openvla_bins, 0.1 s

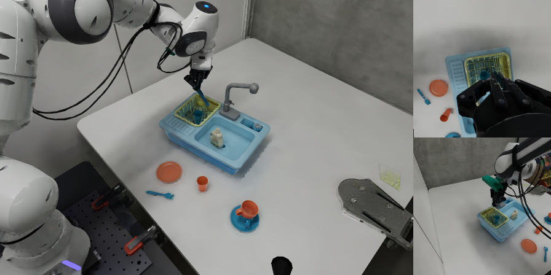R -39 -203 1076, -12 53 84, 70 -56 45, 14. Camera 878, 1 -67 -74

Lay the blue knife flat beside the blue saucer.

129 133 124 126 129 129 0
